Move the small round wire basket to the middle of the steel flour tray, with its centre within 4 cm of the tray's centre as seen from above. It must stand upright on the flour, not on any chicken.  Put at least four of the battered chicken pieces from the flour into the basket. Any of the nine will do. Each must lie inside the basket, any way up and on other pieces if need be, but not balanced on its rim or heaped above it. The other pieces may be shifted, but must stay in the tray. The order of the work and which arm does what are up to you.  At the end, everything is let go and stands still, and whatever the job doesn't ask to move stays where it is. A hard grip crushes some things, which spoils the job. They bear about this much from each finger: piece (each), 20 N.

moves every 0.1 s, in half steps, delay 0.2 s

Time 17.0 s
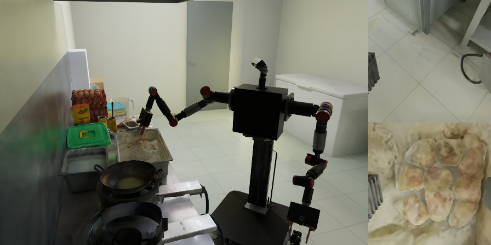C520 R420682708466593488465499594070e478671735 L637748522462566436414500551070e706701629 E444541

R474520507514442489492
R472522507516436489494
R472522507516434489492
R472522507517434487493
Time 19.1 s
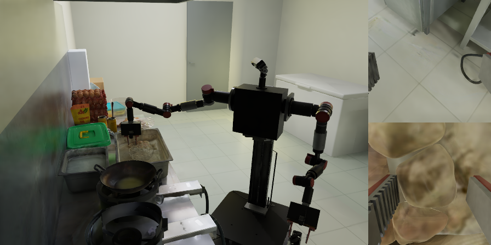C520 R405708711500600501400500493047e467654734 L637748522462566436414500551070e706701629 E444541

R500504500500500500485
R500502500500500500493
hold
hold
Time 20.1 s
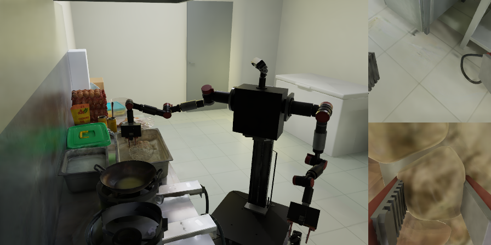C520 R405710711500600501400500494033e467655735 L637748522462566436414500551070e706701629 E444541

hold
R500482500
R500462500
R500436500498500508500
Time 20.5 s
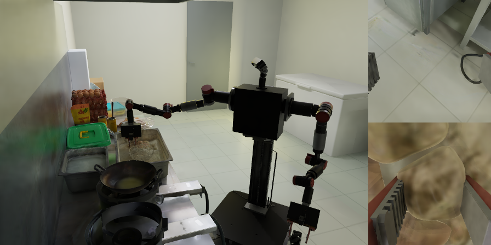C520 R405710711501600501400501494033e467655735 L637748522462566436414500551070e706701629 E444541

R498416498495500516500
R498432500495500514500
R500454502496500510500
R500476502
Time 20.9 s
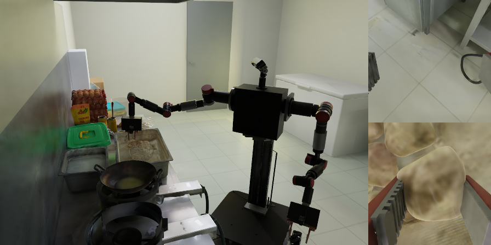C520 R405697710494600499400494494033e467653736 L637748522462566436414500551070e706701629 E444541

R500494500
hold
hold
R507498482
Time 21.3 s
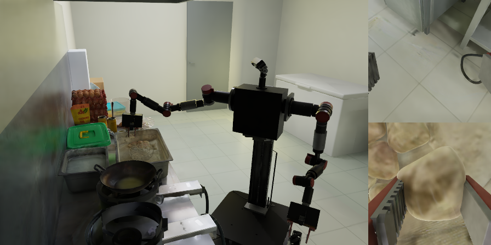C520 R404691710490599497401490494033e466653737 L637748522462566436414500551070e706701629 E444541

R513496464
R527496433
R535492407
R540496393498506500500
R542498387498512502500
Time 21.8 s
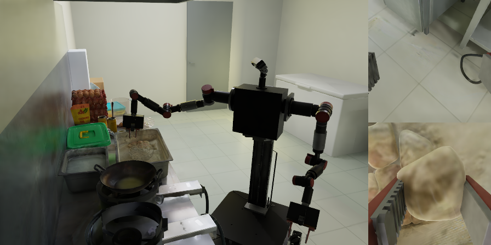C520 R408691704490599497401490495033e467654733 L636748522462566436414500551070e706701629 E444541

R544500385498512502500
R546500385498512502500
R544510389498512504500e531512415
R540520393498512502500e537514419
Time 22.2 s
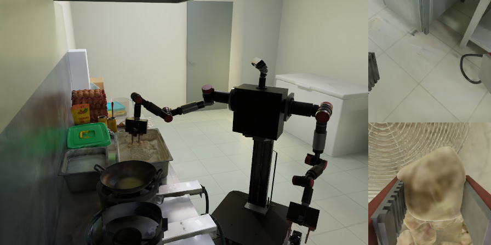C520 R416690680489599497401489504033e469656718 L636748522462566436414500551070e706701629 E444541

R526554435498506500500
R511582474
R504570496
R502548498
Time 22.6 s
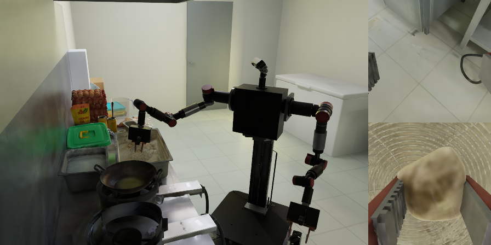C520 R425698658487599496401487511033e476660703 L637748522462566436414500551070e706701629 E444541

R500526500500500500514
R500508500500500500510
hold
hold
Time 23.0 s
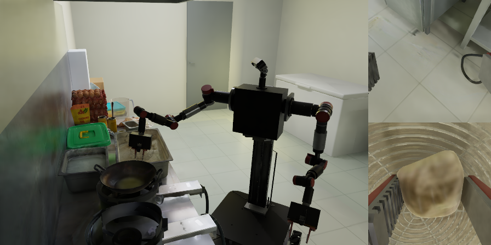C520 R425707658487599497401487511040e479665704 L637748522462566435414500550070e707701629 E444541

hold
hold
R500482500
R500464500
R495438514500504500500
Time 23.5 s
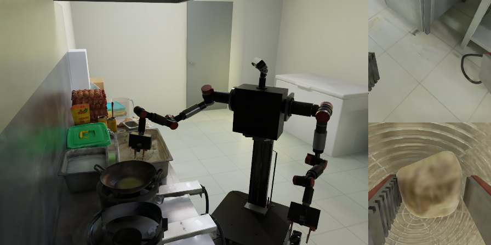C520 R425707658487599497401487511043e478664704 L637748522462566435414500550070e707701629 E444541

R491418528500506500500
R480440553496536498504
R473468577494566494500
R470488593494572494506
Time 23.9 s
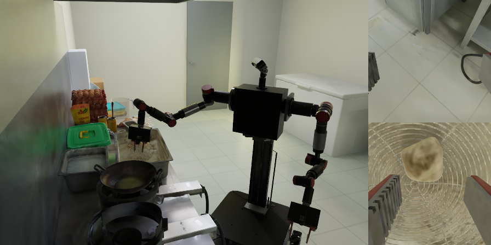C520 R424694662487599497402488519044e475660704 L637748522462566435414500550070e707701629 E444541

R466498601494572494500
R465502605494572494506
R466500605494572494505
R472520583498558490500
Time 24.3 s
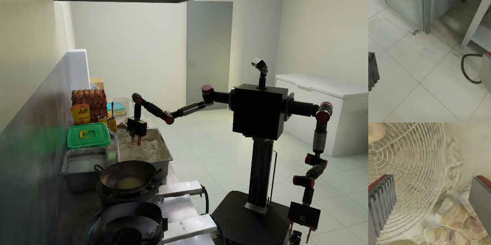C520 R418691679490599498422493562050e472658711 L637748522462566435414500550070e707701629 E444541

R479540563501544488500
R491544534502522490500
R498542510502504492500
R500520502
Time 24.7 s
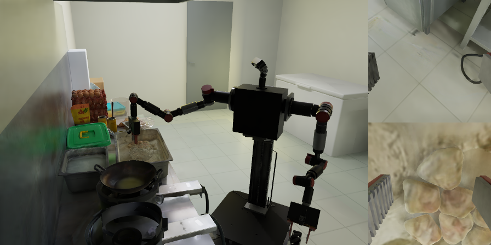C520 R411696699497600500459499591055e470657720 L637748522462566435414500551070e706701629 E444541

hold
hold
hold
hold
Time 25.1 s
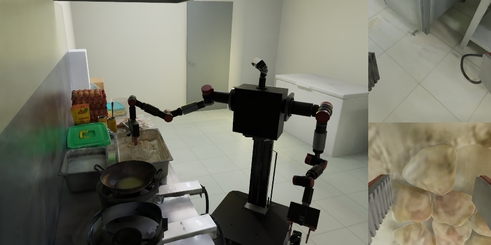C520 R411701700500600501461499592055e470658721 L637748522462566436414500551070e706701629 E444541

R502514498
R502528496
R502534496
R502534498
R502530500
R500524500
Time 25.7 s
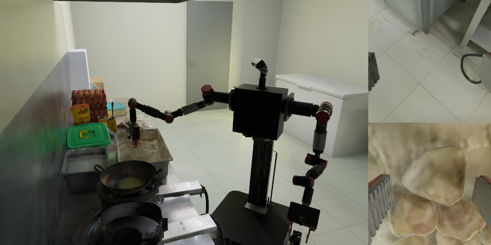C520 R411705700500600501460499592055e471660721 L637748522462566436414500551070e706701629 E444541

R500514500500500500485
R500504500500500500485
R500500500500500500492
hold
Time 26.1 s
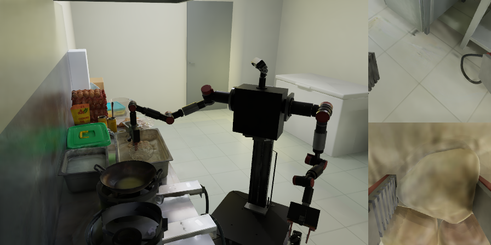C520 R412710700500600501460499592047e472662722 L637748522462566436414500551070e706701629 E444541

hold
hold
R500500500500500500495
R500502500500500500495
hold
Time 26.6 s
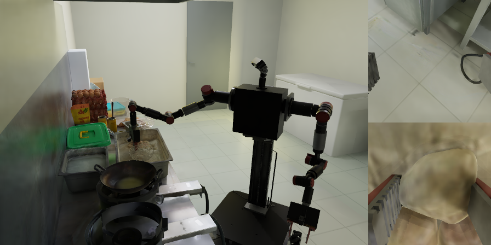C520 R412710700500600501460499592040e472662722 L637748522462566436414500551070e706701629 E444541

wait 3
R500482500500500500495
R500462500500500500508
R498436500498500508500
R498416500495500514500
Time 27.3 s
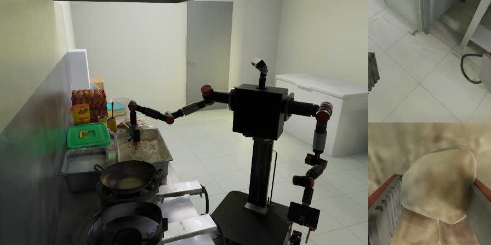C520 R412708699500600500460500592038e472661722 L637748522462566436414500551070e706701629 E444541

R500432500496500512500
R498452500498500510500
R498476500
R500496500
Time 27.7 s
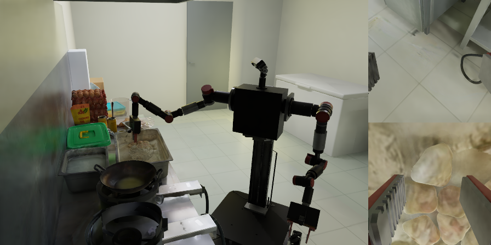C520 R412693699492600498460499592037e471659721 L637748522462566436414500551070e706701629 E444541

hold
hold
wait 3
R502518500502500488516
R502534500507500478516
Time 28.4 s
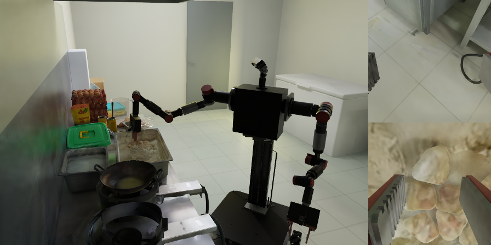C520 R411691699490599497460499592037e470658721 L637748522462566436414500551070e706701629 E444541

R500540500505500486508
R500544500
R502526500
R500506500
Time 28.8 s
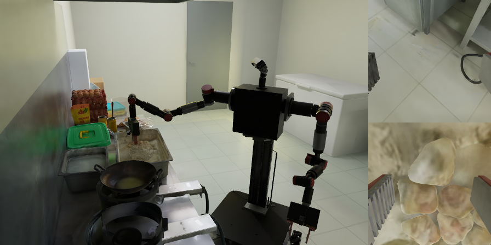C520 R412699699500600501460499592053e469656720 L637748522462566435414500551070e706701629 E444541

R500500500
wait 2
R504514498500506500500
R506526494500510500500
R506532496
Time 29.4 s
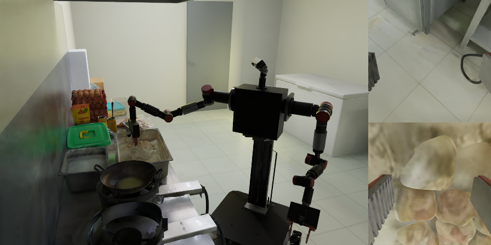C520 R412701700501600501460499592053e470658720 L637748522462566435414500551070e706701629 E444541

R504536498500502500500
R502530500
R500524500
R500514500500500500486
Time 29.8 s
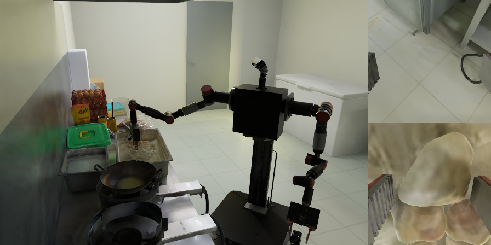C520 R413707699500600501465499593053e472661721 L637748522462566435414500551070e706701629 E444541

R500506500500500500486
R500502500500500500494
hold
hold
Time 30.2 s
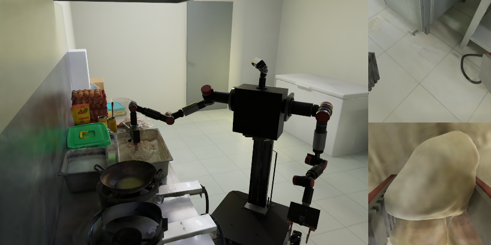C520 R413710699500600501465499594041e473663721 L637748522462566435414500551070e706701629 E444541

hold
R500500500500500500495
R500500500500500500495
hold
hold
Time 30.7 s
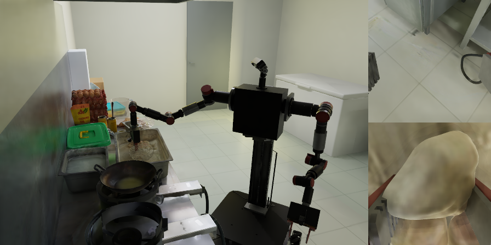C520 R413711699500600501465499593038e473663721 L637748522462566435414500551070e706701629 E444541

hold
hold
R500500500500500500495
R500500500500500500495
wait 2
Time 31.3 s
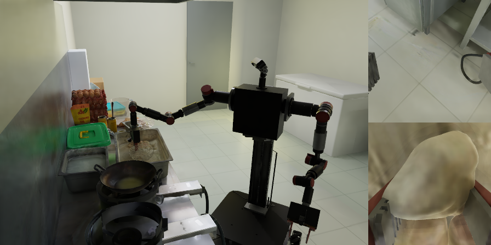C520 R413711699500600501465499593035e473662721 L637748522462566435414500551070e706701629 E444541

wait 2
R500482500500500500495
R500462500500500500508
R498436500498500508500
R498416500495500516500
R498432500495500514500
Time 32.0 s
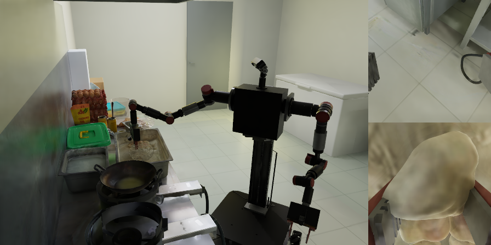C520 R413705698499600500465500594035e472661721 L637748522462566435414500551070e706701629 E444541

R498452500496500510500
R500476500
R500494500
hold
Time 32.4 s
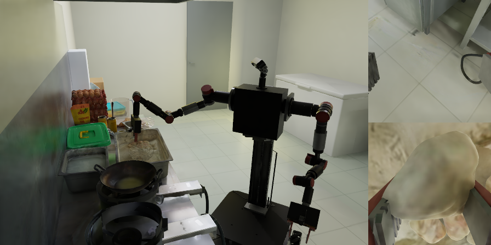C520 R413692698491600497465499594035e471660721 L637748522462566435414500551070e706701629 E444541

hold
R507498482
R513494464
R527492435
R535492409500500502500
